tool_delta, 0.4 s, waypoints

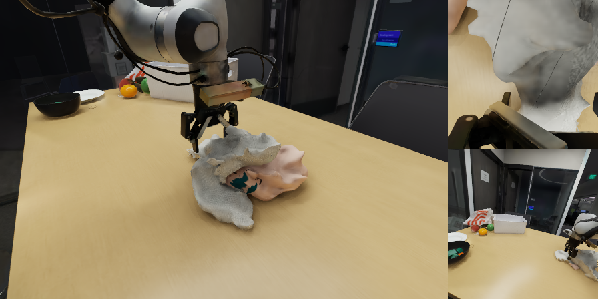R -43 299 585, -2 100 1, -84 -1 -54, 88. Camera 344, -2 46 89, 100 3 0

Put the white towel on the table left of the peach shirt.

R503503529501501500500
